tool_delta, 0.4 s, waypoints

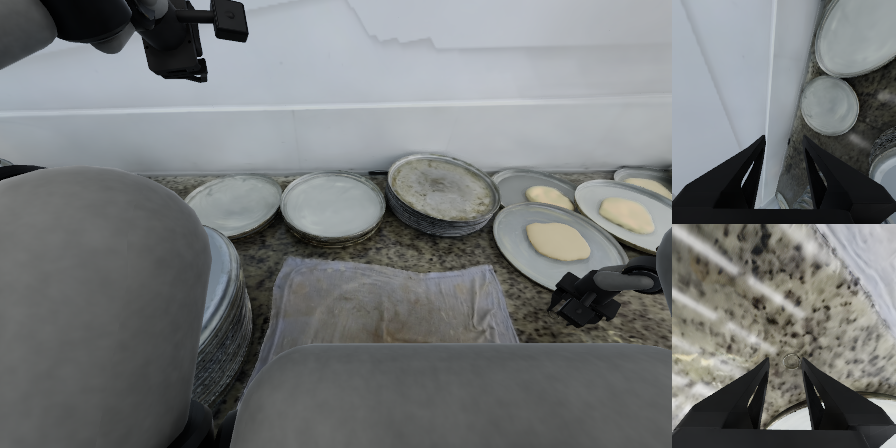R 536 591 267, -11 99 -8, -58 1 82, 39. L -237 118 496, -6 64 77, 15 77 -62, 46. Base. Camera 609, 0 72 70, 100 1 0

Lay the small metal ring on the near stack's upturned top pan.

R498501507498500501499 L501499500500500500499 B500500500
